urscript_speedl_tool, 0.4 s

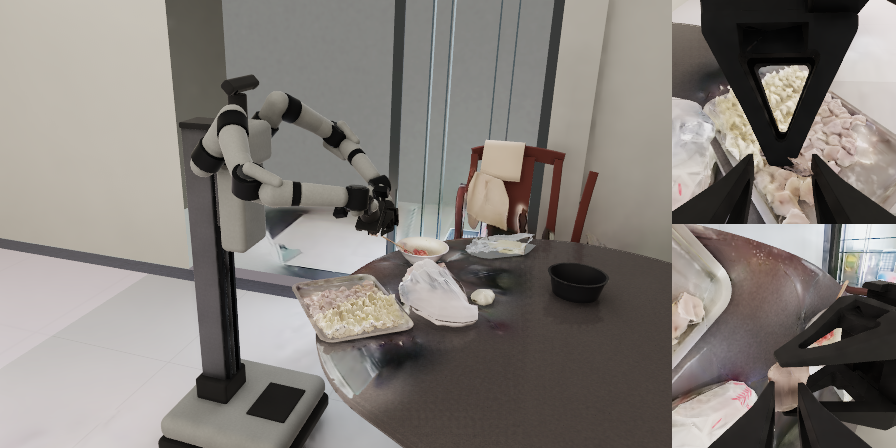R 115 631 1671, 20 77 61, 28 -64 72, 13. L 120 642 1687, -30 31 -90, -95 -1 31, 36. Camera 820, 0 34 94, 100 0 0

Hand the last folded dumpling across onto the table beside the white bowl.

speedl(in_tool([0.000, 0.000, 0.000, 0.00, 0.00, 0.00]), a=5) # right
rq_move(221) # right
speedl(in_tool([-0.001, 0.000, 0.006, 0.00, 0.00, 0.00]), a=5) # left
rq_move(150) # left
